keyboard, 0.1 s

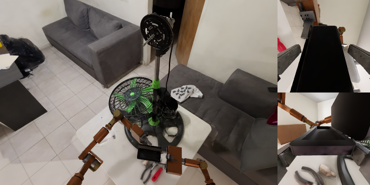R 97 991 280, -99 -1 17, 17 0 99, 63. L 52 945 334, 70 5 -71, -1 -100 -9, 80. Base. Head 0 60. Camera 1187, -1 78 63, 100 2 0

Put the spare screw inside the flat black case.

R> x7 L> a2 f3 w6
